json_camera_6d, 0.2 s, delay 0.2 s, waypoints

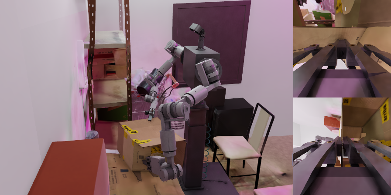R 22 163 1811, -15 39 -91, -13 91 40, 2. L -8 386 1547, -46 10 88, 12 99 -5, 0. Camera 1060, 0 -94 -34
{"right": {"position": [0.022, 0.163, 1.811], "rotation": [-0.980, -0.177, 0.086, -0.128, 0.905, 0.405], "gripper": 0.002}, "left": {"position": [-0.008, 0.386, 1.547], "rotation": [0.879, -0.079, 0.470, 0.115, 0.992, -0.049], "gripper": 0.000}}

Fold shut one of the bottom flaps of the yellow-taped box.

{"right": {"position": [0.021, 0.165, 1.812], "rotation": [-0.980, -0.180, 0.088, -0.130, 0.905, 0.404], "gripper": 0.000}, "left": {"position": [-0.008, 0.370, 1.563], "rotation": [0.879, -0.083, 0.470, 0.122, 0.991, -0.053], "gripper": 0.000}}
